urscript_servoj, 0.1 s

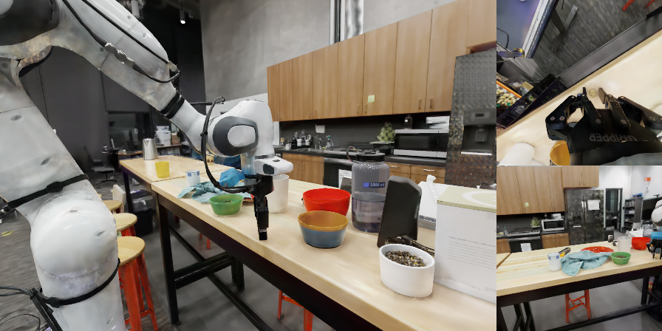R joints -21 -23 -6 -153 -3 132 33, 352 -179 12, 0 0 -100, 84 55 0, 35. Camera -179 -478 294, 84 52 -16, 52 -85 -6
servoj([-0.3635, -0.3954, -0.1082, -2.6634, -0.0597, 2.2963, 0.5711])
rq_move(154)

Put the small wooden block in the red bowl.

servoj([-0.3624, -0.3917, -0.1112, -2.6544, -0.0580, 2.2902, 0.5661])
